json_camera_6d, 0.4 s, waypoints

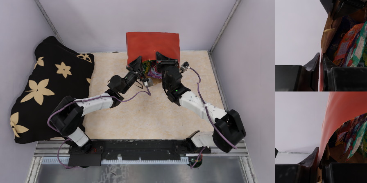R 109 -193 803, 1 -89 46, 3 46 89, 6. L 15 -167 803, 66 -75 5, 41 41 82, 5. Camera 957, -3 -50 -87
{"right": {"position": [0.109, -0.193, 0.803], "rotation": [0.999, -0.009, -0.035, 0.035, 0.456, 0.889], "gripper": 0.006}, "left": {"position": [0.015, -0.167, 0.803], "rotation": [0.636, 0.514, -0.576, 0.407, 0.411, 0.816], "gripper": 0.005}}

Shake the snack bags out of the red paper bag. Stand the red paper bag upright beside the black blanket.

{"right": {"position": [0.117, -0.192, 0.811], "rotation": [0.998, 0.037, -0.054, 0.041, 0.288, 0.957], "gripper": 0.000}, "left": {"position": [0.025, -0.167, 0.818], "rotation": [0.605, 0.632, -0.484, 0.394, 0.291, 0.872], "gripper": 0.000}}
